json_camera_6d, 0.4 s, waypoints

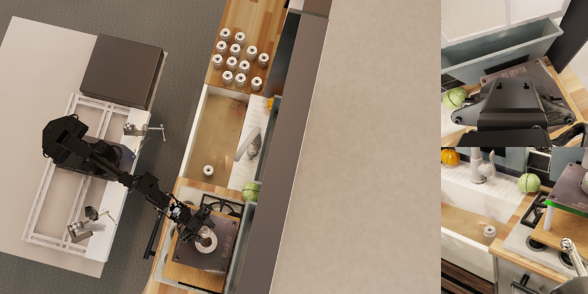R -41 212 995, 56 55 63, -59 79 -17, 34. Camera 1241, 0 -21 -98
{"arm": {"position": [-0.041, 0.212, 0.995], "rotation": [0.586, 0.277, -0.761, -0.590, 0.790, -0.167], "gripper": 0.034}}

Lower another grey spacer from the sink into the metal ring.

{"arm": {"position": [-0.042, 0.240, 1.001], "rotation": [0.566, 0.276, -0.777, -0.604, 0.780, -0.163], "gripper": 0.000}}
